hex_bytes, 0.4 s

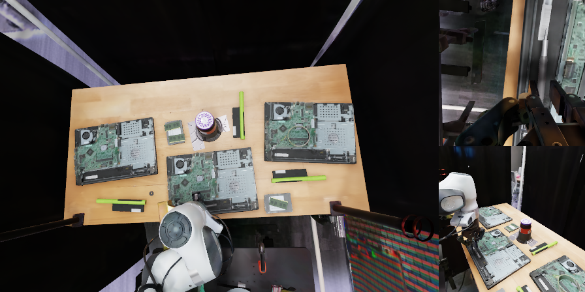R -121 795 -99, 2 100 -1, -17 1 99, 21. Camera 861, -8 98 17, 100 8 0

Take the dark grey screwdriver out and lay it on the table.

8027FF7FE805802809C32
